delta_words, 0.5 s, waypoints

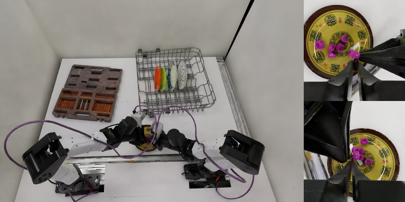R 3 924 337, -84 38 39, 43 4 90, 2. L -22 913 334, 61 69 38, 78 -46 -42, 10. Camera 984, 2 85 53, 100 -2 0

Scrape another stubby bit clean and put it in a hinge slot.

R right 24 down 8 away 31 cw 9 tipright 3 close 2 L left 4 down 8 near 14 tipnear 3 cw 2 tipleft 2 close 10
